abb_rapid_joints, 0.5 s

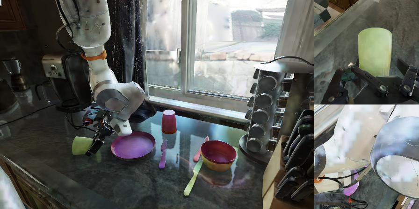R joints -15 22 23 -141 42 134 26, 348 180 11, -38 56 -73, 83 56 1, 88. Camera -12 -356 457, 80 45 -41, 47 -88 -4
MoveAbsJ [-15.2,22.3,23.4,-141.3,41.8,134.1,25.9], vmax, fine, tool0;
g_MoveTo 88.1;

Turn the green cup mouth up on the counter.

MoveAbsJ [6.2,4.2,21.3,-160.1,6.0,164.2,77.2], vmax, fine, tool0;
g_MoveTo 88.6;
